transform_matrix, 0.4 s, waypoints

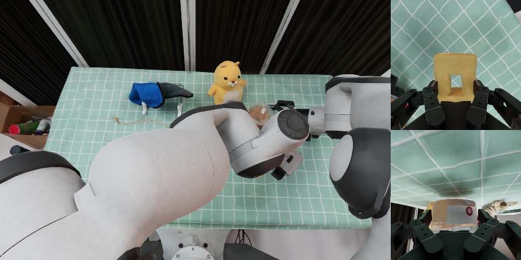R 562 -264 49, 25 83 -50, -96 28 -1, 82. L 390 -202 92, 2 1 -100, -75 66 -1, 55. Camera 199 -15 845, 36 1 -93, 2 -100 0
right matrix: -0.135 -0.960 0.246 0.562 -0.482 0.281 0.830 -0.264 -0.865 -0.007 -0.501 0.049; gripper: 0.082
left matrix: -0.663 -0.749 0.024 0.390 -0.749 0.663 0.010 -0.202 -0.024 -0.011 -1.000 0.092; gripper: 0.055

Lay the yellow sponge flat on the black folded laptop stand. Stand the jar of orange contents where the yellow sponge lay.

right matrix: -0.108 -0.976 0.191 0.528 -0.483 0.219 0.848 -0.261 -0.869 -0.001 -0.495 0.076; gripper: 0.060
left matrix: -0.652 -0.758 -0.002 0.378 -0.758 0.652 0.003 -0.137 -0.001 0.004 -1.000 0.099; gripper: 0.035
